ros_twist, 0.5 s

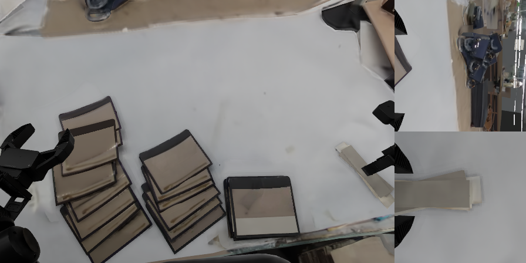R 298 -552 48, 0 0 -100, 32 -95 0, 57. L 474 322 207, 93 -28 -25, -28 -96 2, 94. Camera 149 4 720, 45 -6 -89, -14 -99 0

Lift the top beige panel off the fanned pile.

right_twist: {linear: {x: 0.000, y: 0.000, z: 0.000}, angular: {x: 0.00, y: 0.00, z: 0.00}}
right_gripper: {position: 0.058}
left_twist: {linear: {x: 0.007, y: 0.049, z: -0.047}, angular: {x: -0.23, y: 0.31, z: 0.07}}
left_gripper: {position: 0.079}
